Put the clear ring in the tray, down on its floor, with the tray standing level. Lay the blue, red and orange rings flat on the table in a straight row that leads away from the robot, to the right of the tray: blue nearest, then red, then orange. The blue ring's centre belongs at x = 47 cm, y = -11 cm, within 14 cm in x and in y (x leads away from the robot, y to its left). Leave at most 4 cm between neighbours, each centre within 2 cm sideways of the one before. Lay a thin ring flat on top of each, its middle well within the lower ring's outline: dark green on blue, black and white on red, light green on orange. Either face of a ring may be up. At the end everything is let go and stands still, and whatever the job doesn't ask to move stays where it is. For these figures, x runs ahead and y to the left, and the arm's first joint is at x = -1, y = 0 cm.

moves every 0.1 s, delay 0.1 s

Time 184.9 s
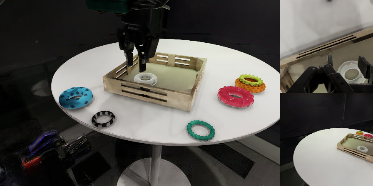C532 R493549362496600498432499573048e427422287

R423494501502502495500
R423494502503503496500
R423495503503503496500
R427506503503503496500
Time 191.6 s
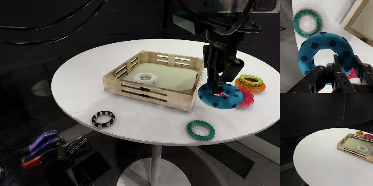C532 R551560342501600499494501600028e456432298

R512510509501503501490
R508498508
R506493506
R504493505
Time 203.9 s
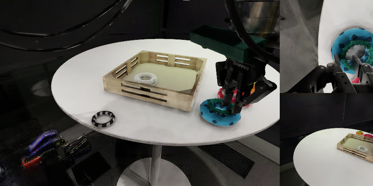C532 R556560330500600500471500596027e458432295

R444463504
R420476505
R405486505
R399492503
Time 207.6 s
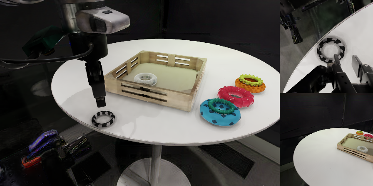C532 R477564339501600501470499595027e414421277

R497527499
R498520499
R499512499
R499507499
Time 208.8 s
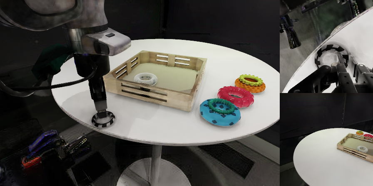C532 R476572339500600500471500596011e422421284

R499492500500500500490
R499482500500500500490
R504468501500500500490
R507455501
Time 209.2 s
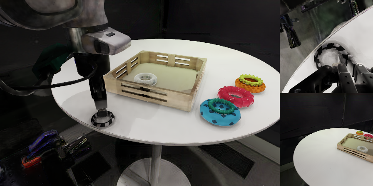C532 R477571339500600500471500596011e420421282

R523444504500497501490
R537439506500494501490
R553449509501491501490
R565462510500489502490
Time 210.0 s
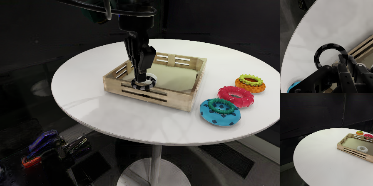C532 R508549346504600502460500592011e425422283

R582507517497486504490
R582505518497486504490
R583504518497486504490
R583502519498487504490
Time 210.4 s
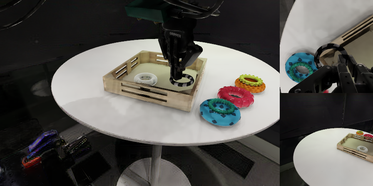C532 R529550350503600501452501588011e440425292

R583502520499487504490
R582502521499487504490
R578514521500487504490
R574526522500486504490
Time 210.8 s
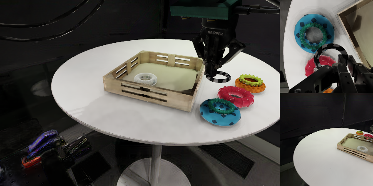C532 R556551354503600499442503582011e458434301

R552536518500488504490
R533541515500489504490
R515532513501492504490
R507519512502494503490
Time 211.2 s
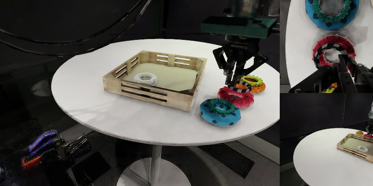C532 R568564356502600497436503577011e470444306

R504505511503495502490
R502498509503496501490
R501498508503496502490
R500498508503497502490
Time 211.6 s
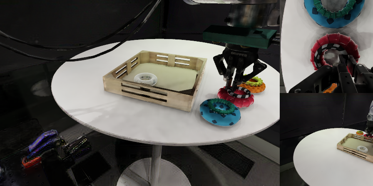C532 R569565357501600497435503576011e473447308

R500498507503497502490
R499498507502497502490
R499498506502497501490
R499498504
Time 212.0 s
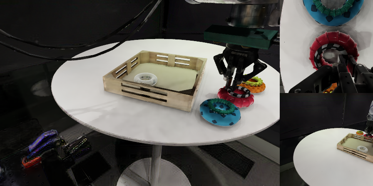C532 R570565358500600500434501575011e473447308

R498498502
R498498500
R498499499
R498499499
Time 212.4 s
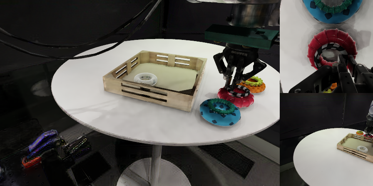C532 R570565359500600500433500574011e473447308

R498499499
R498499499
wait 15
R498502499
R496503499
R496503499
R497503499
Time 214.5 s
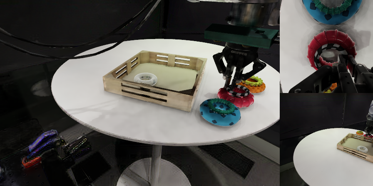C532 R569565358500600500433500574011e473447308

R498502499
R499501499
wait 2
R499501500500500500514
R499502500500500500514
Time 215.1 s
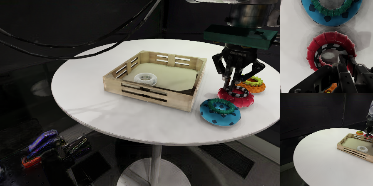C532 R568565358499600500433500574011e473447308

R500502500500500500514
R500502500500500500506
R500492500
R499483500
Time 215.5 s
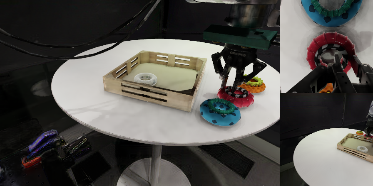C532 R568565358499600500433500574025e472447308

R499469500
R498458500
R498441500
R499428500
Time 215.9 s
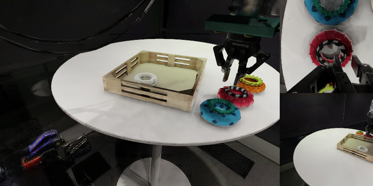C532 R568556358500600500433500574025e469443306

R500432501499500500540
R501440501499500500540
R502465501499500500540
R503485501499500500540
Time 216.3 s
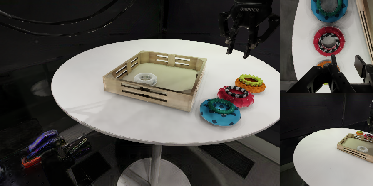C532 R567536358500600501433500574045e464438303

R505499501499500501540
R505504501499500501534
R505504502499500501526
R506504502499500501517
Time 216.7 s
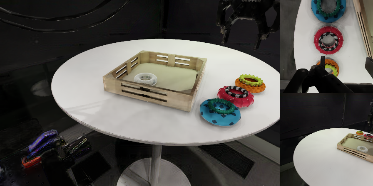C532 R567534358500600500433500574080e463437303

R506503502499500500508
R506502502
R505501502
R504500501
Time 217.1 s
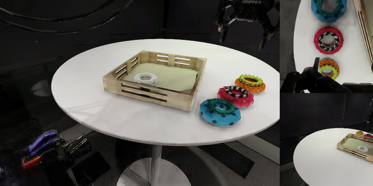C532 R567535358500600500433500574088e464438303

R502499500
hold
hold
hold
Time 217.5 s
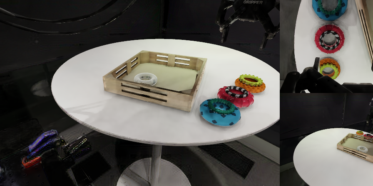C532 R569535358500600500433500574088e465439303

hold
hold
hold
hold
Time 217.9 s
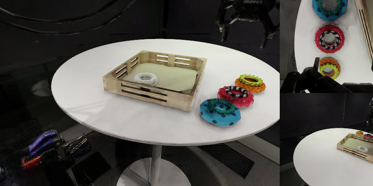C532 R569535358500600500433500574088e465439303

hold
hold
hold
hold
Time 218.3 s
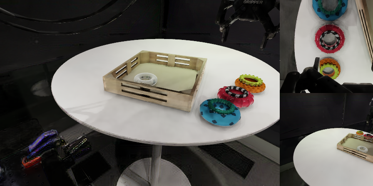C532 R569535358500600500433500574088e465439303

hold
hold
hold
hold
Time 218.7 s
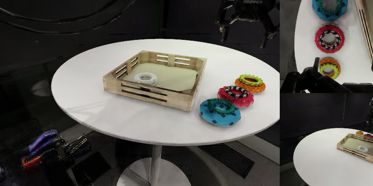C532 R569535358500600500433500574088e465439303

hold
hold
hold
hold
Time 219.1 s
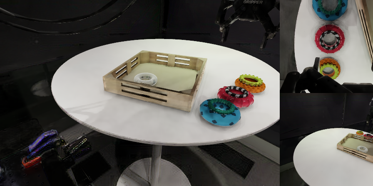C532 R569535358500600500433500574088e465439303

done
